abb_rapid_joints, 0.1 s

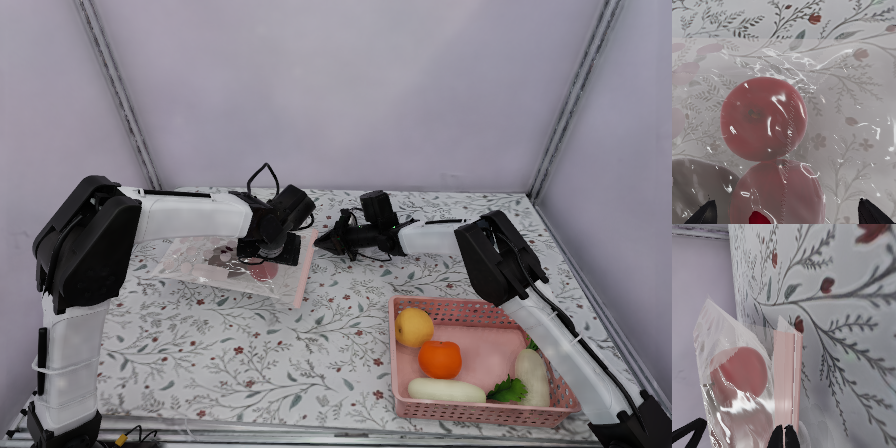R joints 34 158 120 9 -38 67, 499 68 33, 22 90 -38, -2 -38 -92, 0. L joints -39 118 86 -36 -32 -30, 415 175 87, 59 21 -78, 2 -97 -25, 80. Camera -181 6 668, 76 2 -64, 2 -100 -1
T_ROB_R: MoveAbsJ [34.4,157.9,120.1,8.8,-38.5,67.3], vmax, fine, tool0;
T_ROB_R: g_MoveTo 0.0;
T_ROB_L: MoveAbsJ [-39.2,118.5,85.6,-35.7,-32.4,-29.7], vmax, fine, tool0;
T_ROB_L: g_MoveTo 80.0;

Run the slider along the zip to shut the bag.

T_ROB_R: MoveAbsJ [35.1,152.9,113.7,6.7,-44.2,65.0], vmax, fine, tool0;
T_ROB_R: g_MoveTo 0.6;
T_ROB_L: MoveAbsJ [-38.0,119.1,84.9,-36.9,-27.9,-30.4], vmax, fine, tool0;
T_ROB_L: g_MoveTo 80.3;
